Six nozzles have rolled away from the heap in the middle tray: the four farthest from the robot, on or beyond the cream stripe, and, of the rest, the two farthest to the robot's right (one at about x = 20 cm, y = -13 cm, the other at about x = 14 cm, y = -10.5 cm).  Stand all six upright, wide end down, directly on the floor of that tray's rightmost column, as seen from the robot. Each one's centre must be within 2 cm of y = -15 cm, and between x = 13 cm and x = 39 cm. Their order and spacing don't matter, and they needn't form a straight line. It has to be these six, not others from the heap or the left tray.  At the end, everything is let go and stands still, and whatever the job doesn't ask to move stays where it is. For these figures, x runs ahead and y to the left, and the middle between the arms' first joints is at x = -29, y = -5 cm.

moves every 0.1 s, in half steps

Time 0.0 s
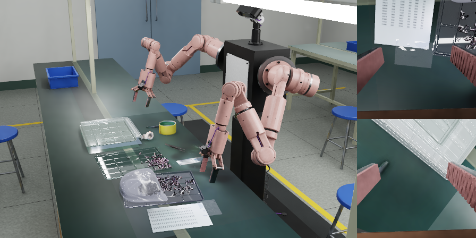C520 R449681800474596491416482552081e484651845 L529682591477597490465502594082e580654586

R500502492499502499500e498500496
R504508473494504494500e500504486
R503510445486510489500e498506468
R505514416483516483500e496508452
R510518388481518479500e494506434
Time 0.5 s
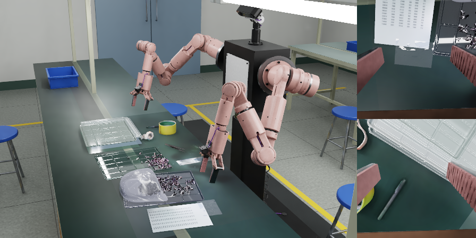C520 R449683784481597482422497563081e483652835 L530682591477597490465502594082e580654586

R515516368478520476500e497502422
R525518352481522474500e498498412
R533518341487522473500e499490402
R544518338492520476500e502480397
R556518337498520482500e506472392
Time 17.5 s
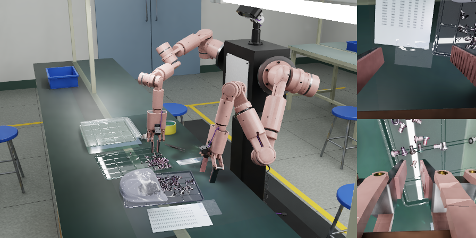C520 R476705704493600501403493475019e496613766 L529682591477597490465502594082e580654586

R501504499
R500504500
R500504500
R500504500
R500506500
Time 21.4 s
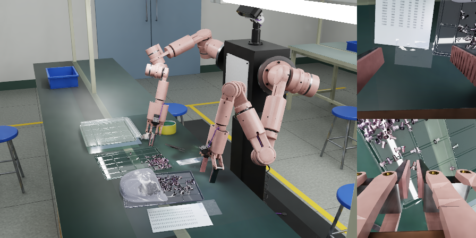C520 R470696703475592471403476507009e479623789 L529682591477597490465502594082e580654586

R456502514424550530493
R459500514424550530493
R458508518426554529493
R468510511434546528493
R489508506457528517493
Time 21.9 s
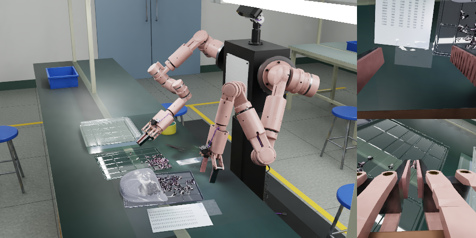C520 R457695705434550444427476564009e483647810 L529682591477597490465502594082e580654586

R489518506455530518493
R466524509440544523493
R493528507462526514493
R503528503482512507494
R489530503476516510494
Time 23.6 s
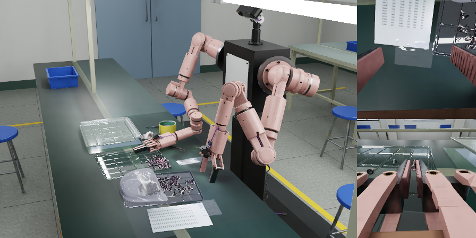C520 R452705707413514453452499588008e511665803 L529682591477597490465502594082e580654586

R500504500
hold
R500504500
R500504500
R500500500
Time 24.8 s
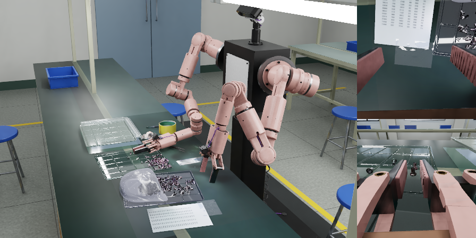C520 R451706707413513453452499588018e512665803 L529682591477597490465502594082e580654586

hold
hold
hold
R500496500
R500490500
R500482500
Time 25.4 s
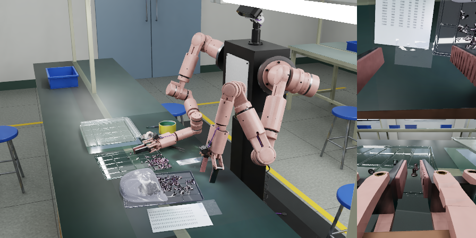C520 R452705707413514453452499588018e511665803 L529682591477597490465502594082e580654586

R500476500
R500472500
R499468499501500499500
R501476490511498483500
R502484480519496468500
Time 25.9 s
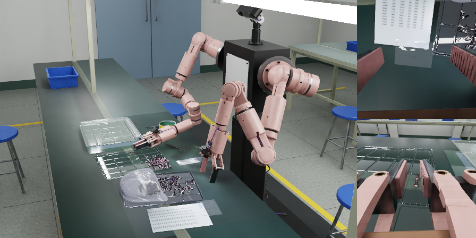C520 R453699706415525453451498587018e505662804 L529682591477597490465502594082e580654586

R505490469526496453500
R505496460535494440500
R508498457537494436500
R506494459535496434500
R508496457535494437500
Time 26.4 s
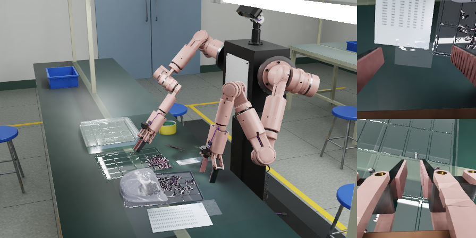C520 R454701697449580469444497583018e493644787 L529682591477597490465502594082e580654586

R508500457534496438500
R504506473524498457500
R507514484516500471500
R504506487507500487500
R506508500
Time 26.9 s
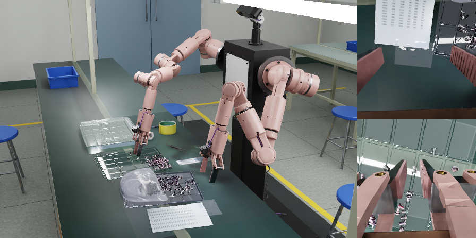C520 R456703691476596483442500582018e496621767 L529682591477597490465502594082e580654586

R501508499
R500510500
R500504500
R500500500
R500500500
hold
R500502500
R500504500
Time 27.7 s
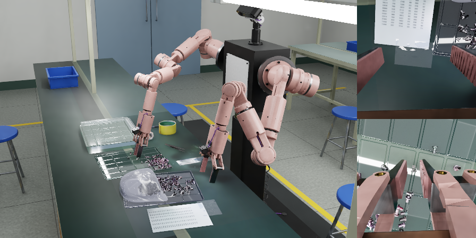C520 R456704691476596483442500582018e497621766 L529682591477597490465502594082e580654586

R501504501
R501504501
R500506500
R501506499
R501504499
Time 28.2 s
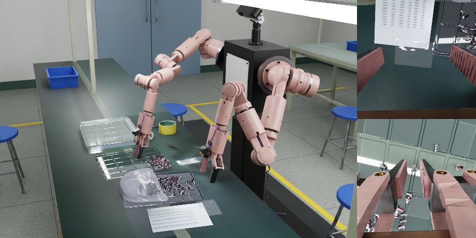C520 R456705691476596483442500582018e497621766 L529682591477597490465502594082e580654586

R500504500
R500504500
R500504500
R500504500
R500504500
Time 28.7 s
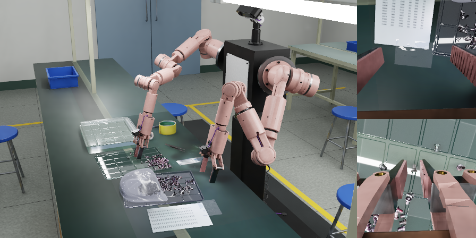C520 R456706691476596483442500582018e497621766 L529682591477597490465502594082e580654586

R500504500
R500504500
R500504500
R500504500
R500504500
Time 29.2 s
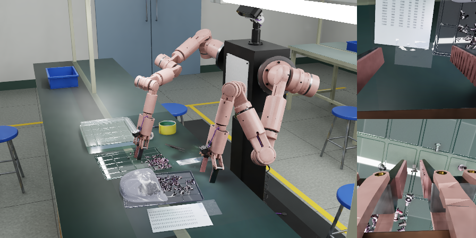C520 R456707691476596483442500582018e498621766 L529682591477597490465502594082e580654586

R500504500
R500504500
hold
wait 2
R500498500
R501496501
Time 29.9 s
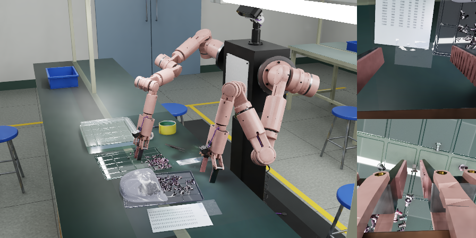C520 R456708691476596483442500582018e498621766 L529682591477597490465502594082e580654586

hold
hold
hold
hold
R500500500500500500483
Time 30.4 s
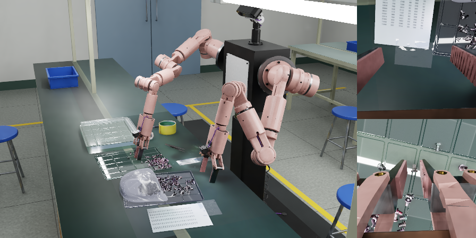C520 R456707691476596483442500582013e498622766 L529682591477597490465502594082e580654586

R500500500500500500483
R500498500500500500493
R500500500500500500494
R500500500500500500494
R500500500500500500494
R500496500
R500490500
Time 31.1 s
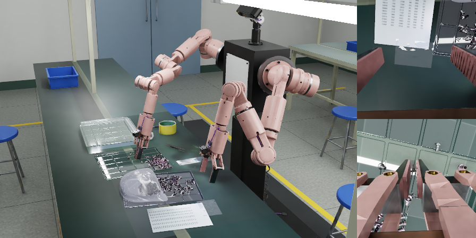C520 R456707691476596483442500582008e497622766 L529682591477597490465502594082e580654586

R500482500
R500476500
R499478504495500509494
R497478509489500517494
R498484520477500533494
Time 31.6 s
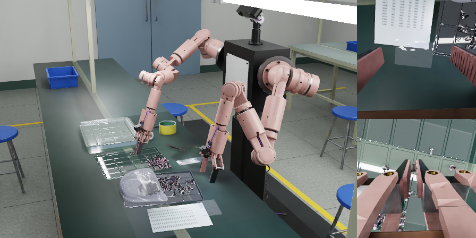C520 R456701692470593479443500582008e494628772 L529682591477597490465502594082e580654586

R495490534469502547494
R502500541464500555494
R502496538463500556494
R502508547466502556494
R509504539464500555494
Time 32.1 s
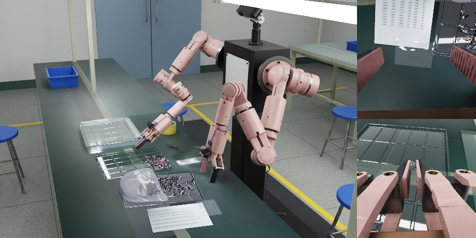C520 R454698702427549453446501584008e495655802 L529682591477597490465502594082e580654586

R506506537466500553494
R508516538470502552494
R509524528480500536494
R509524514488500521494
R502518507495500511494
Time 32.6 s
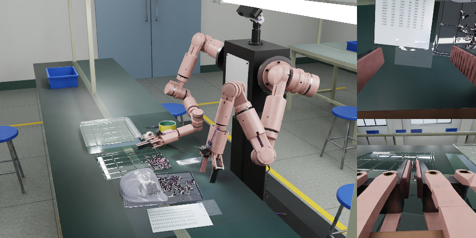C520 R456702709416510447447501585008e509666810 L529682591477597490465502594082e580654586

R503514500
R500506500
hold
hold
hold
R500502500
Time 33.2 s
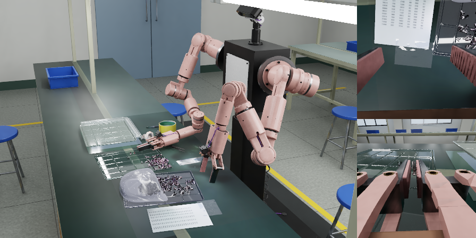C520 R456704709416510447447501585008e510667809 L529682591477597490465502594082e580654586

hold
R500504500
R500504500
R500504500
R500504500
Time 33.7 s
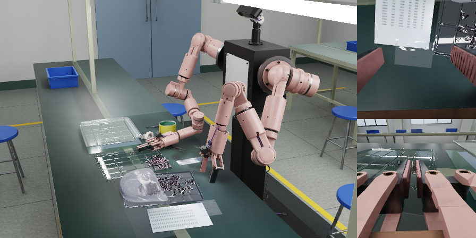C520 R456704709416510447447500585008e511667809 L529682591477597490465502594082e580654586

R500504500
R500504500
R500504500
R500506500
R500506500
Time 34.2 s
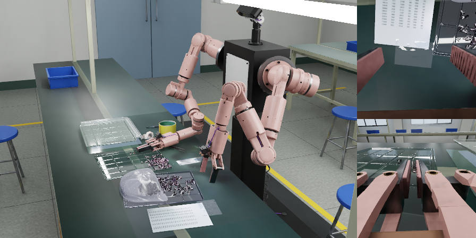C520 R455705709416510447447501585008e511667809 L529682591477597490465502594082e580654586

R501504501
R500504500
R500504500
R500504500
R500504500
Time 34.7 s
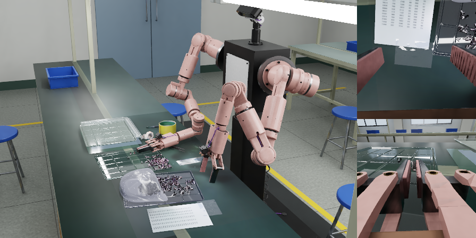C520 R456706709416510447447500585008e511667808 L529682591477597490465502594082e580654586

R500504500
R500504500
hold
R500500500
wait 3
R500500500500500500514
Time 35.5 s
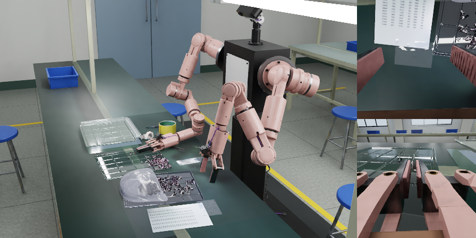C520 R456706709416509447446500584008e512667808 L529682591477597490465502594082e580654586

R500500500500500500510
R500500500500500500508
hold
hold
hold
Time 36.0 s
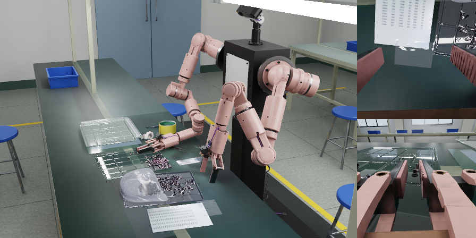C520 R456706708416509446446500584016e512667808 L529682591477597490465502594082e580654586

hold
hold
R500494500500500500513
R500490500500500500513
R500482500500500500508
R500476500
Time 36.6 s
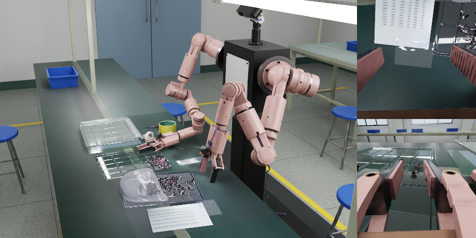C520 R456704709416510446446500584027e510666809 L529682591477597490465502594082e580654586

R499464499
R500456497503498500500
R504464482517488491500
R506476464529478481500
R506484448538468472500
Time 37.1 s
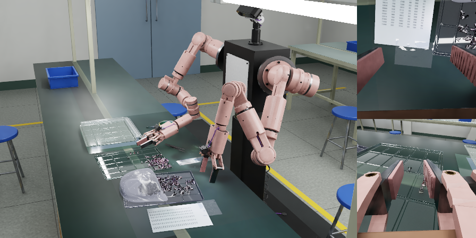C520 R458698704425529440436492576027e498660812 L529682591477597490465502594082e580654586

R503490462526476481500
R501488462526476481500
R508500469525478482500
R502482452519474480500
R516500435532458470500
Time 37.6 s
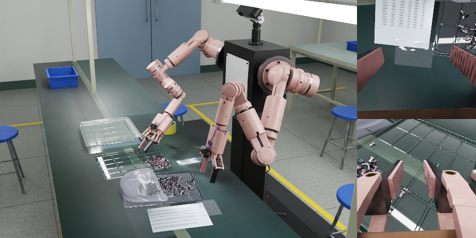C520 R462698692453560435416491553027e481643807 L529682591477597490465502594082e580654586

R504486424522456474500
R508492425514458474500
R507486423503456486500
R510496435497460492500
R505502460497478492500
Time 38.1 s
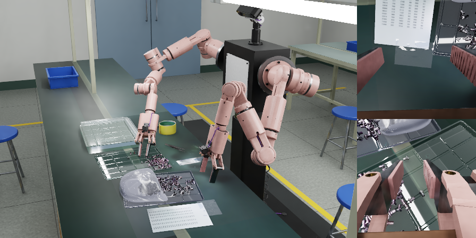C520 R465696673491570429401501515027e476628797 L529682591477597490465502594082e580654586

R506508462493480496500
R508508469493480502500
R511510466493480499500
R506508470493482502500
R508510474494488500500
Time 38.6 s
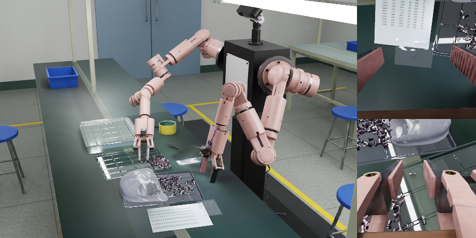C520 R466699664503565424400500496027e483634789 L529682591477597490465502594082e580654586

R507520476494484503500
R503518486497494500500
R504512496
R503510500
R500510500
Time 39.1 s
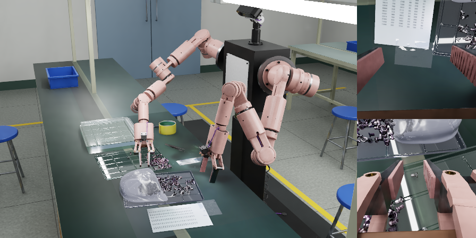C520 R467703662507564424400500491027e488635784 L529682591477597490465502594082e580654586

R500506500
hold
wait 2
R501500499
R500502497
R501504496500502500500
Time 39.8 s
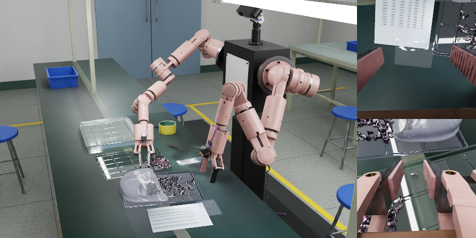C520 R467703662507564424400500491027e488635783 L529682591477597490465502594082e580654586

R501504496500504500500
R500502497
R499504499500502500500
R500504497
R501504499
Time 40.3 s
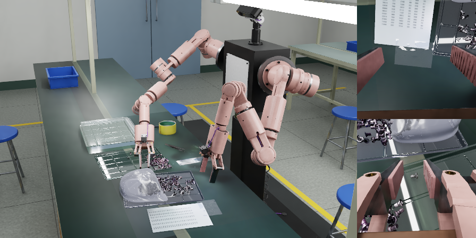C520 R467704661505564423400500493028e489636783 L529682591477597490465502594082e580654586

R500504500
R500504500
R501504499
R501506499
hold
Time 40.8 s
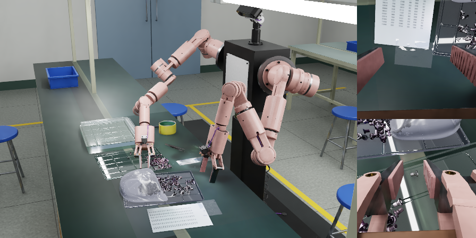C520 R468706661505564424400500493028e490636782 L529682591477597490465502594082e580654586

R500502500
R500504500
R500504500
R500504500
hold
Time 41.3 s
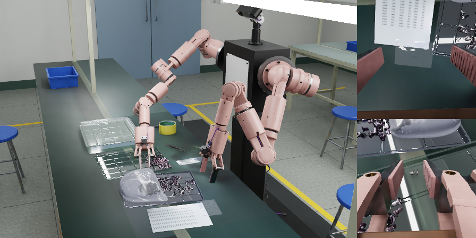C520 R468706661505564424400500493028e490636782 L529682591477597490465502594082e580654586

R500504500
hold
R500502500
R500500500
hold
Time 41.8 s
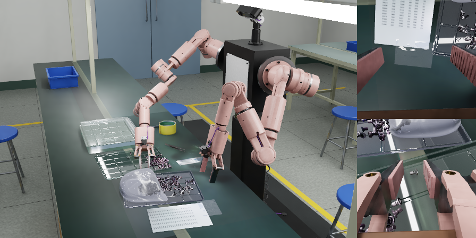C520 R467707661505564424400500493028e491637782 L529682591477597490465502594082e580654586

hold
hold
R500500500500500500473
R500500500500500500473
R500500500500500500484
R500500500500500500492
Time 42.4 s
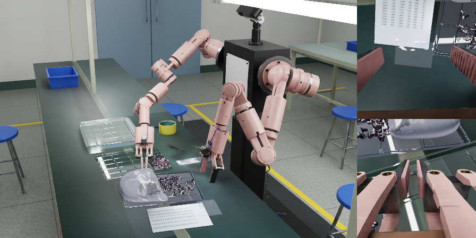C520 R467706661505564423400500493010e490636782 L529682591477597490465502594082e580654586

R500500500500500500492
R500500500500500500492
R500494500
R500490500
R499484501
R500476500
R499472501
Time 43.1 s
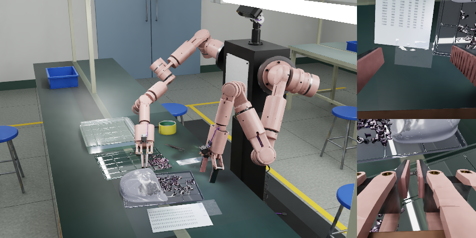C520 R467703661505564423400501494010e488636785 L529682591477597490465502594082e580654586

R497472503
R491480530500496500492
R486486555500492500492
R475496590500488500492
R471502611500484500492
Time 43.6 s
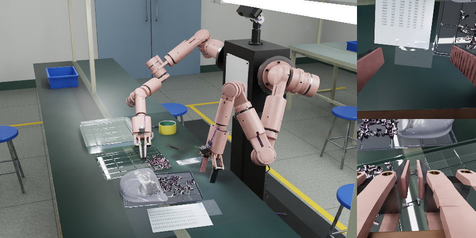C520 R465698672510564424401500487010e481637796 L529682591477597490465502594082e580654586

R466516617501484501492
R464522613501486501492
R478526578500492500492
R486528550500496500492
R495522523
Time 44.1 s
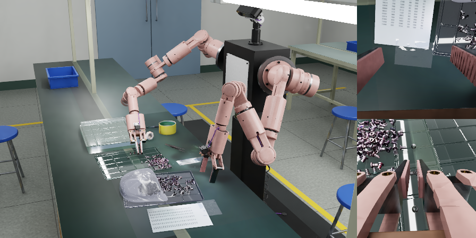C520 R459704696518564426403499475010e477641813 L529682591477597490465502594082e580654586

R497514506
R500506500
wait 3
R500502500
R501504501
R501506501
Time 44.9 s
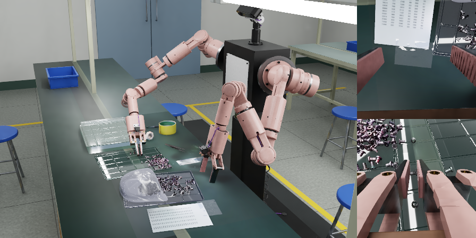C520 R459706697518564426403499475010e478641813 L529682591477597490465502594082e580654586

R500506500
hold
R500504500
hold
R500504500
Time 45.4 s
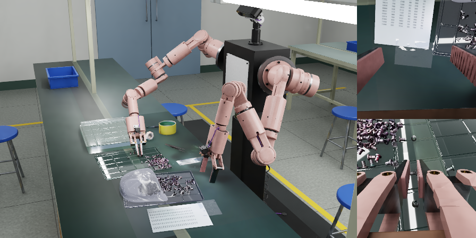C520 R459707697519564426403499475010e478642813 L529682591477597490465502594082e580654586

hold
R500500500
R500500500
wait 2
R500500500500500500514
R500500500500500500511
R500500500500500500508
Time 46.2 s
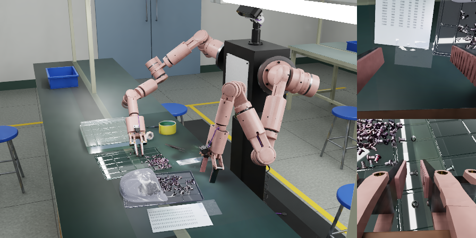C520 R459707697519564426403500475019e478642813 L529682591477597490465502594082e580654586

hold
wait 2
R500494500
R500490500
R500482500
R500476500
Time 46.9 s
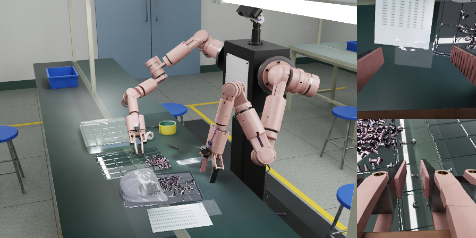C520 R459704697518564425403500476019e477641814 L529682591477597490465502594082e580654586

R497474500
R499472501
R499476501506516497500
R497486500510530493500
R500494503517540494500
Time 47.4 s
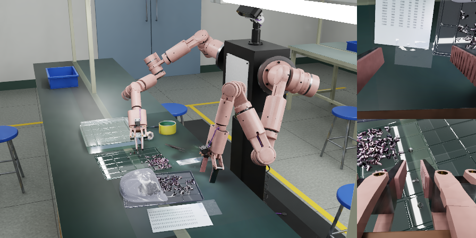C520 R459699697509568427400506493019e474637818 L529682591477597490465502594082e580654586

R499500501520546494500
R499498501511530500500
R499498501509528505500
R499500501507526504500
R497496497510532507500
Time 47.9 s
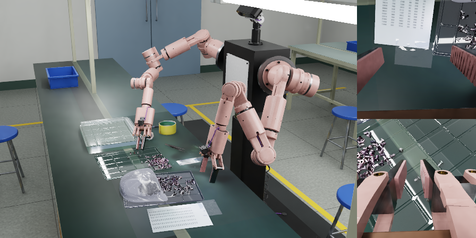C520 R459698697490574434402506521019e471630817 L529682591477597490465502594082e580654586

R497498500509552511500
R501490493505554521500
R500492494496554527500
R507492490488552530500
R510500496482552530500
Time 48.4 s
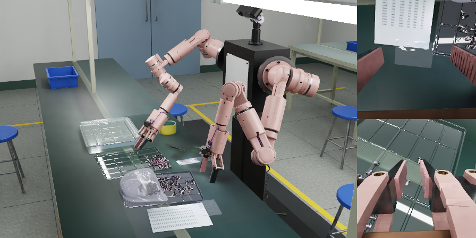C520 R456698698440566454432489573019e482637797 L529682591477597490465502594082e580654586

R506496497475554535500
R513506495468552533500
R513512495467550532500
R511516500475536523500
R507518501485522513500
